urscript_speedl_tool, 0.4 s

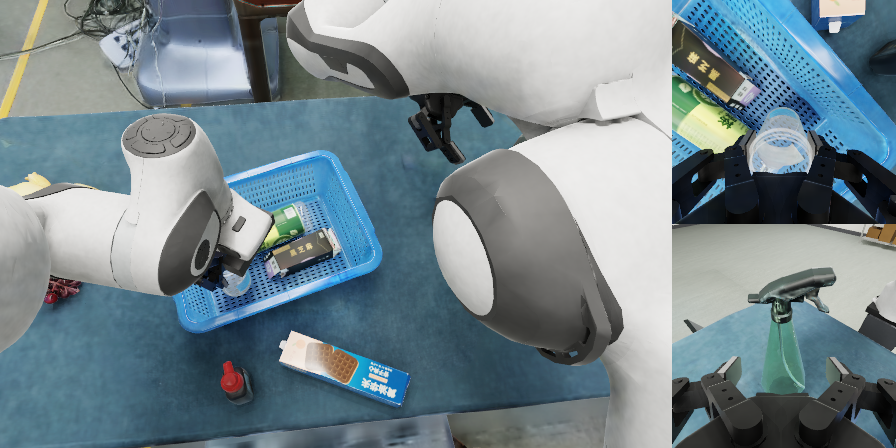R 216 528 427, 65 58 -50, -61 0 -79, 85. L -170 659 271, 0 100 -1, -41 -1 -91, 51. Camera 766, 1 88 47, 100 -1 0

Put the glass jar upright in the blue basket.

speedl(in_tool([0.000, 0.000, 0.000, 0.00, 0.00, 0.00]), a=5) # right
rq_move(1) # right
speedl(in_tool([0.000, 0.001, 0.016, 0.00, 0.00, 0.00]), a=5) # left
rq_move(222) # left
